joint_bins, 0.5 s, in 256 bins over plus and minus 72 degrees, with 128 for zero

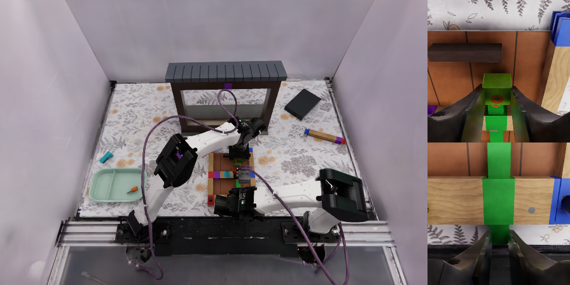R joints 82 90 50 -45 29 81, 86 -54 27, 48 0 -88, 0 -100 0, 18. L joints -53 131 110 -60 -12 -52, 286 -56 37, 25 0 -97, 0 -100 0, 27. Camera -179 23 949, 51 2 -86, 0 -100 -2

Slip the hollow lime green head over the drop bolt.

128 128 128 128 128 128 0 128 127 127 129 128 128 0
